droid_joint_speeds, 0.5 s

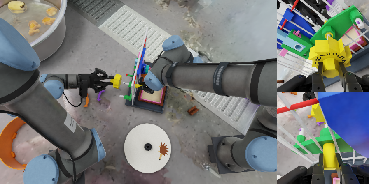R joints -40 -117 -110 -184 -116 173, 361 19 175, 4 72 -69, 92 -30 -26, 21. L joints -63 -116 -139 -62 27 -167, 407 169 171, 10 -94 -31, -61 19 -77, 27. Camera 43 84 973, 34 -6 -94, -8 -100 3

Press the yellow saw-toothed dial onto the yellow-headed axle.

[0.00, 0.00, 0.00, 0.00, 0.00, 0.00, 1.00, -0.04, 0.00, -0.03, 0.09, -0.03, -0.06, 1.00]
